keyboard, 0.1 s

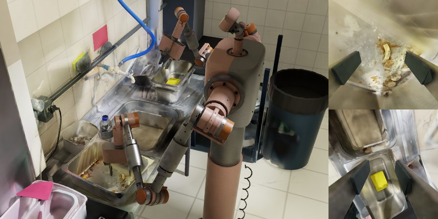R -2 990 1896, -36 93 -5, -73 -25 63, 43. L -198 1203 1249, -1 100 1, 100 1 0, 78. Camera 1240, 0 56 83, 100 0 0

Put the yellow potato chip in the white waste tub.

R> x1
